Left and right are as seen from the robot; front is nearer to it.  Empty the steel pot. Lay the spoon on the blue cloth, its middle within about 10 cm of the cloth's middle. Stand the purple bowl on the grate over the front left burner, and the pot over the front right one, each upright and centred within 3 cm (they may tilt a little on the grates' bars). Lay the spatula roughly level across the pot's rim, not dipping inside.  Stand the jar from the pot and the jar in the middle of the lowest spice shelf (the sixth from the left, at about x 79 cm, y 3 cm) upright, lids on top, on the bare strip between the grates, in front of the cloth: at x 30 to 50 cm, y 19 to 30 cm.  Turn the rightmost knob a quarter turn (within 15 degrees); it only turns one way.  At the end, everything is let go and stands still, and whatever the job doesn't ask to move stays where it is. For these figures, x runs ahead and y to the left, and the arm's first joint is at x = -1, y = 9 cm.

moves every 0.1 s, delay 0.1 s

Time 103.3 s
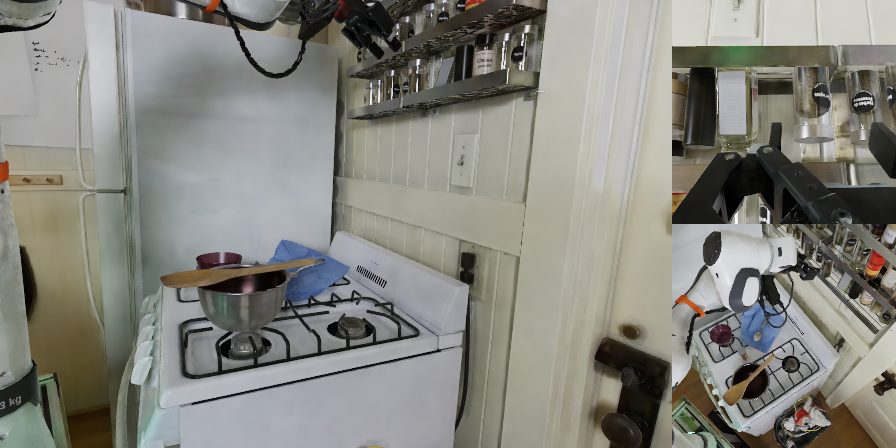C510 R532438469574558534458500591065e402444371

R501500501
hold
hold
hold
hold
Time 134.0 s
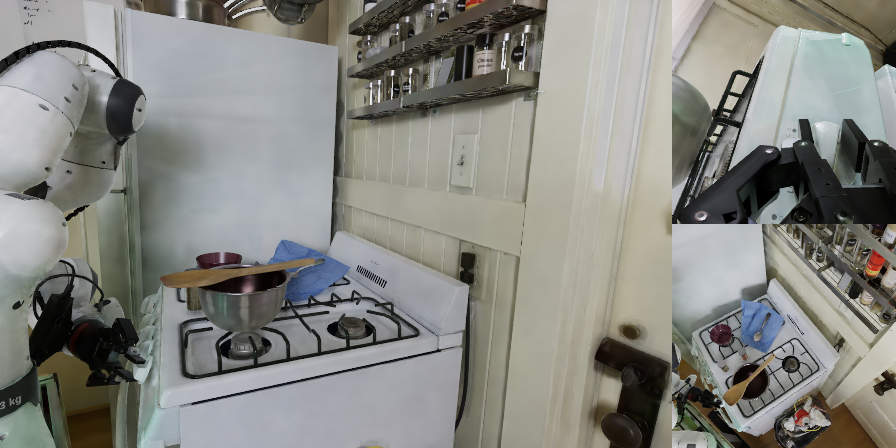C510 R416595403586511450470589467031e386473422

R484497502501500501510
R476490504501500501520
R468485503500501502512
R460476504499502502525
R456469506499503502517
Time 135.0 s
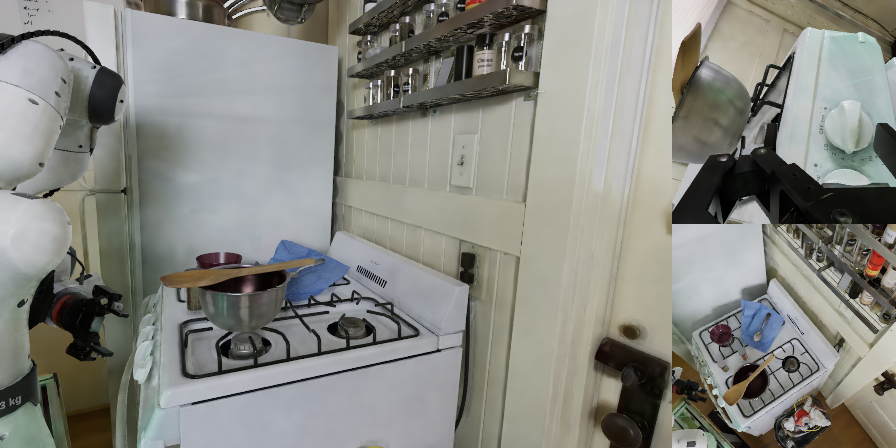C510 R403584413588510453472590467071e379468418

R495503484499504502500
R497503487499503502500
R498503490
R499504494
R500504496
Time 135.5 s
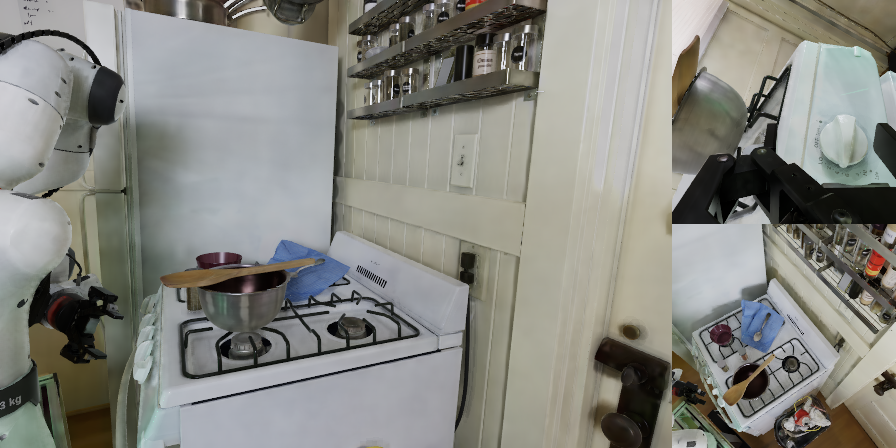C510 R401584410586509451471589466071e379468418

R500503499
R501502500
hold
hold
hold
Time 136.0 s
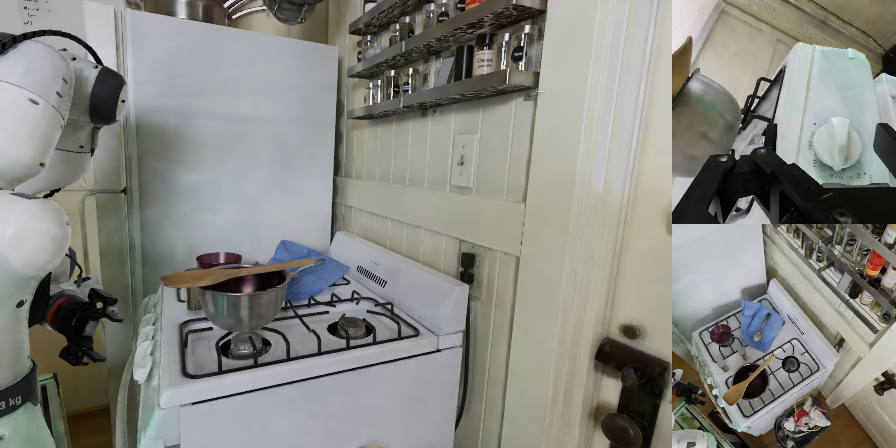C510 R401585409586511450469589466071e380468418

hold
hold
hold
hold
hold
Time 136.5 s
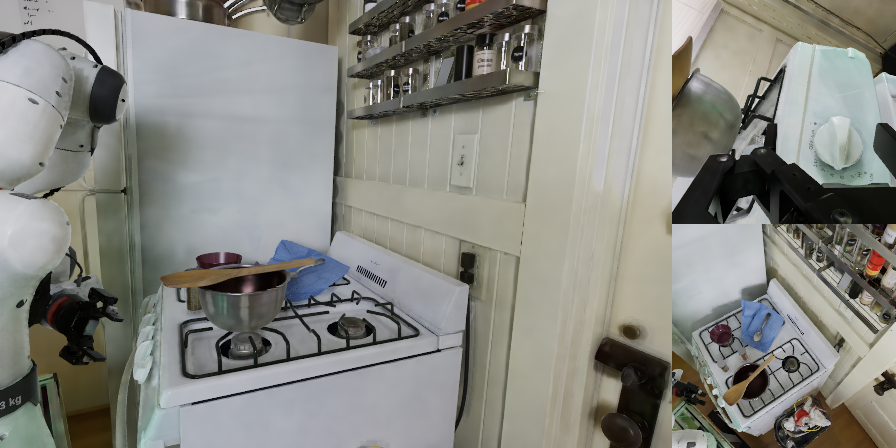C510 R401584409586511450469589467071e380467417

hold
hold
hold
hold
hold
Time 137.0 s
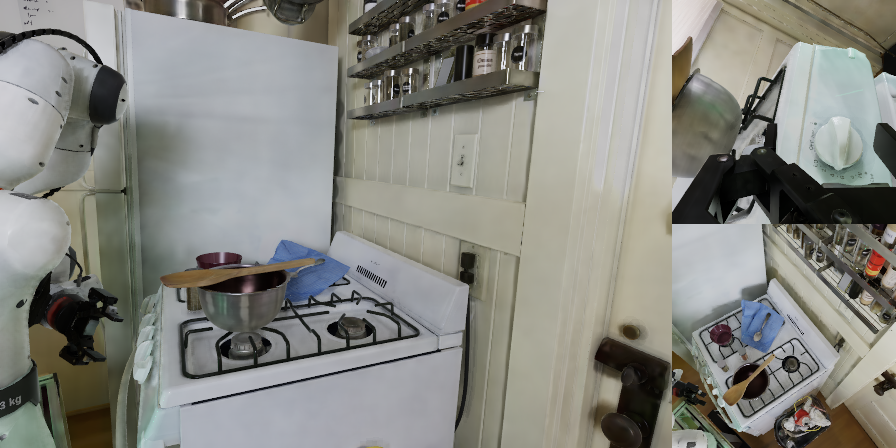C510 R401584409586511450469589467071e380467417

hold
hold
hold
hold
hold
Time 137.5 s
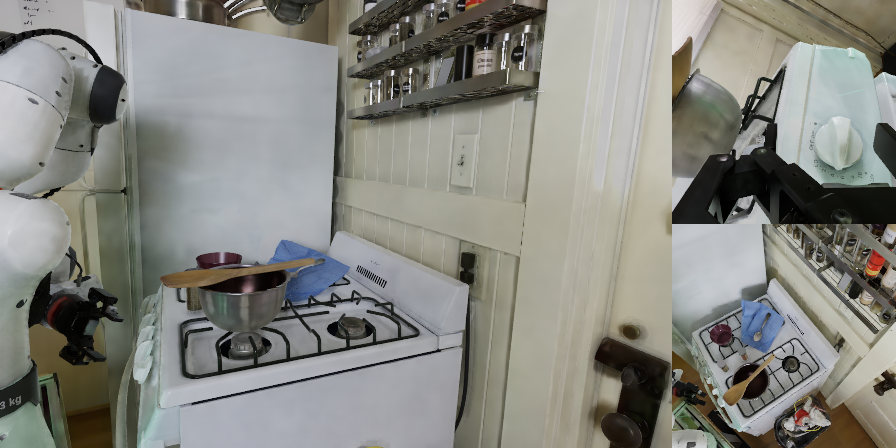C510 R401584409586511450469589467071e380467417

done
